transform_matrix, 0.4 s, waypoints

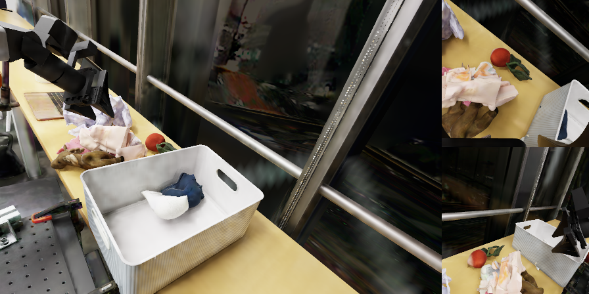R 440 251 244, 75 20 -63, 54 -74 41, 62. Camera 281 -387 560, 62 62 -49, 77 -60 22
matrix: 0.379 0.538 0.753 0.440 0.645 -0.737 0.202 0.251 0.664 0.409 -0.626 0.244; gripper: 0.062

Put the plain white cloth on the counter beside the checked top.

matrix: 0.612 0.334 0.717 0.440 0.262 -0.941 0.214 0.211 0.746 0.056 -0.664 0.267
